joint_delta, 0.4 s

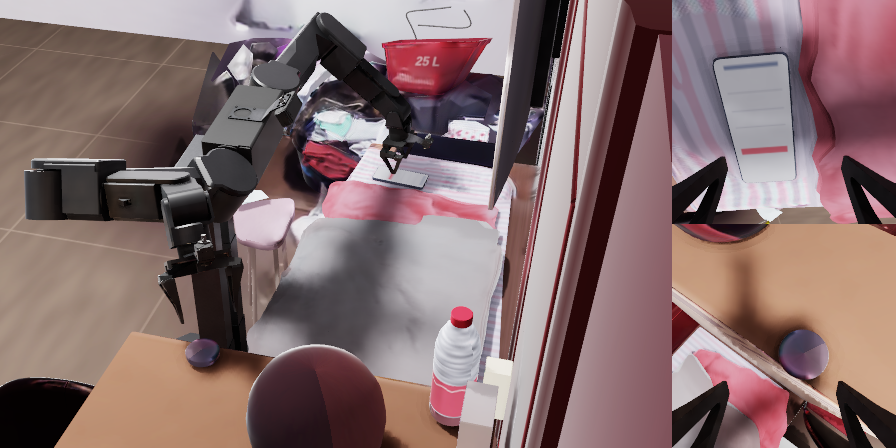R joints -57 133 40 -113 -104 -48 68, 249 -637 538, 34 -56 -75, -84 -55 3, 84. L joints 75 -86 -116 84 83 -11 -44, 385 562 75, 6 0 -100, -22 -98 -1, 89. Torso joints 60. Base. Camera 666 -1576 1478, -17 78 -61, 98 22 0

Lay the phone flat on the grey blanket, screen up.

R494504516519499511502499 L485517489461507481512499 B500500500
